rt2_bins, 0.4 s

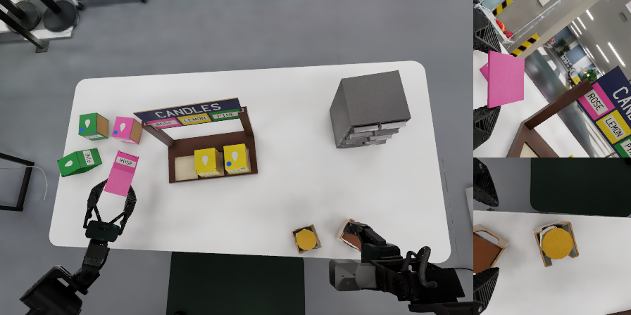R 264 -358 91, 14 29 -95, 99 3 16, 78. L 415 265 104, 98 -13 -12, -18 -80 -58, 62. Camera 305 -201 861, 24 16 -96, 4 -99 -15

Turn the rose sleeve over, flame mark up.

0 130 76 112 187 144 59 45 102 117 127 242 101 98 106
